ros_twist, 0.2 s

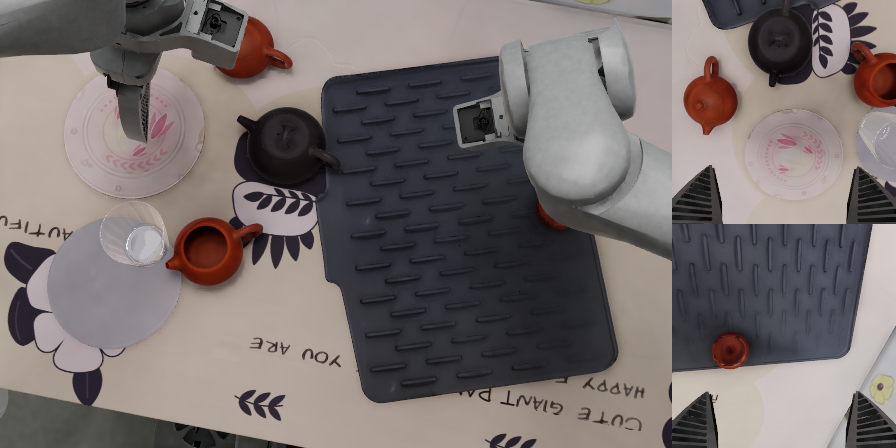R 432 -201 157, 26 -23 -94, 93 32 18, 119. L 406 241 166, 2 12 -99, -100 8 -1, 119. Base. Camera 92 -9 1035, 22 4 -98, 17 -98 0

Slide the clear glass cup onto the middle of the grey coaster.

right_twist: {linear: {x: 0.000, y: 0.000, z: 0.000}, angular: {x: 0.00, y: 0.00, z: 0.00}}
right_gripper: {position: 0.119}
left_twist: {linear: {x: -0.009, y: -0.004, z: -0.003}, angular: {x: 0.00, y: -0.01, z: -0.01}}
left_gripper: {position: 0.119}
cmd_vel: {linear: {x: 0.002, y: 0.000}, angular: {z: 0.00}}
